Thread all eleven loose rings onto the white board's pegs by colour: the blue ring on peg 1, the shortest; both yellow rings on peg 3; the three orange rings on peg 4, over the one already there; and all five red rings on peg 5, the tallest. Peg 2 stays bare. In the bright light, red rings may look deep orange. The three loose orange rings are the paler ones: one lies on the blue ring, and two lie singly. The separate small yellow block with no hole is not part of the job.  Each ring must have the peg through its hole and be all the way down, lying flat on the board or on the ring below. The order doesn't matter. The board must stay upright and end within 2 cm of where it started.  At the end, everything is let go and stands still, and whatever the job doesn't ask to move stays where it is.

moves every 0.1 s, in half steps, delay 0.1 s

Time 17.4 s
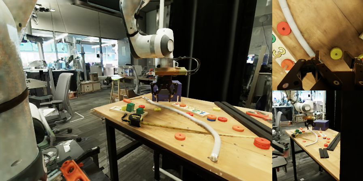C512 R533553422500600501400500495054e479427335

R479502528496444499500
R489504522498460500500
R493512521498464500500
R496516518498466501500
R498518518498468500500
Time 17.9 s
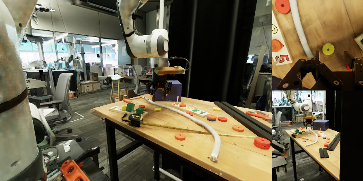C512 R528553426500600501405500468054e479427335

R500518518498474500500
R503518515498480500500
R505520514498484500500
R507522512500486500500
R509522513500488500500
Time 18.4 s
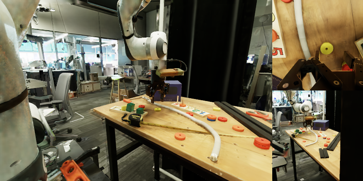C512 R527556426500600500410499456054e480429336

R509516513500492500500
R511512515
R509508514
R509506514
R509504514
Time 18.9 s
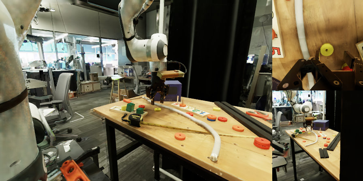C512 R527558426499600499412499453054e481430337

R509504513
R507504512
R504504507
R503504505
hold
